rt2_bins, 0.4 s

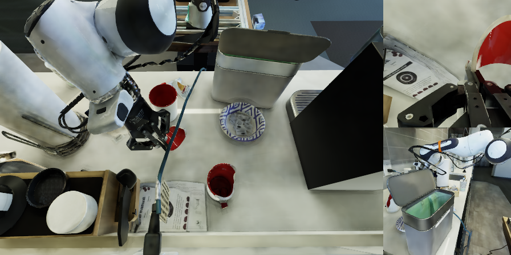R 809 -82 108, 20 40 -90, -77 63 11, 6. Camera 982 5 557, -46 -3 -89, -6 100 0

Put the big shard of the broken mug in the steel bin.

0 128 128 127 129 128 128 255
